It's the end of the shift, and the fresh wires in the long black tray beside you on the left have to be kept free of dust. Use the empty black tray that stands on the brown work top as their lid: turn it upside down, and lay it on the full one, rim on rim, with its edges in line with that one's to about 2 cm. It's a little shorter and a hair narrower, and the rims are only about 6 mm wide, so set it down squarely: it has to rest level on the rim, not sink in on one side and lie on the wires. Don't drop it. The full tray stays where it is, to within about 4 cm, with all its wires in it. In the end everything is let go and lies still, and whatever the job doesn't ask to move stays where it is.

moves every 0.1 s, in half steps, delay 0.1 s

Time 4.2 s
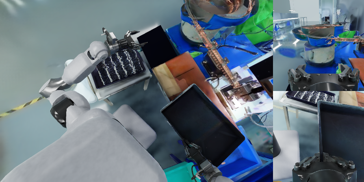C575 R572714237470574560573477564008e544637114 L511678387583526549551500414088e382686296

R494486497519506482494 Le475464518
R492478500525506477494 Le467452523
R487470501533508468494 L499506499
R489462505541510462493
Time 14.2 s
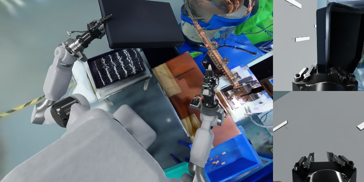C575 R570620307466428561435471430033e570692179 L472630373583471547529595507027e376689263

L437616515495484518490e492480436
L437618512494488520490e482468446
L446626504491494520490
L448630503491494520490
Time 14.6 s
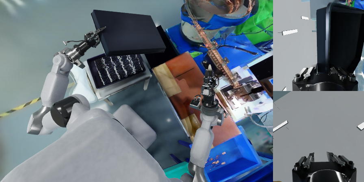C575 R571620307466428561435471430033e570692179 L458658377581486557513599506027e375685249

L453614500491496517490e467454479
L459598497491498514490e451436492
L471584489491502514490
L475574488491502511490
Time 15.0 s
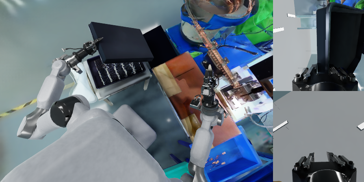C575 R571620307466428561435471430033e570692179 L449680377580499560501600501027e371678245

L482544492496502507490e467454509
L487532495497502506490e458442517
L497520494
L502510496
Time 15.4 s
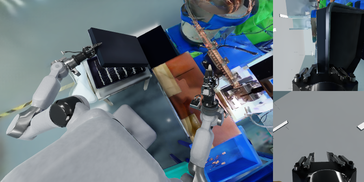C575 R571620307466428561435471430033e570692179 L445689375581505559496600497027e366671245

L503494500
L506494500
L506494500
L506494500
L504494499
L503496500
